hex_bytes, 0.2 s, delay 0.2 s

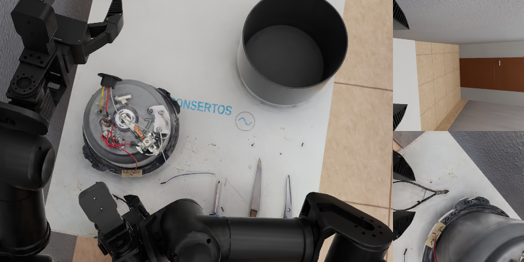R -155 958 45, -29 87 40, 84 3 55, 44. L -173 733 405, 28 26 92, 96 0 -29, 94. Camera 1023, 0 98 21, 100 0 0

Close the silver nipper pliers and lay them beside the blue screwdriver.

77E8C279975575898CFFF800800800800800800000
